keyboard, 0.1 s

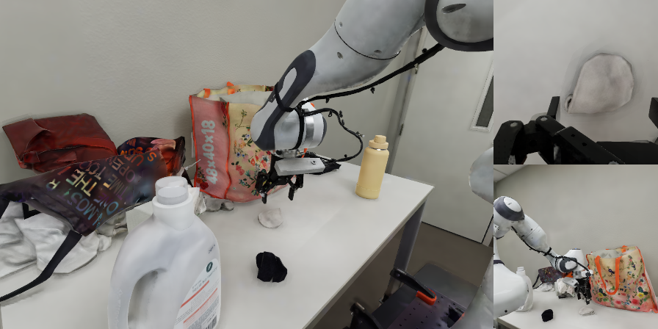R 119 368 737, -1 99 12, -95 3 -31, 88. Camera 450, 2 32 95, 100 -6 0

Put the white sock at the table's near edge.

-
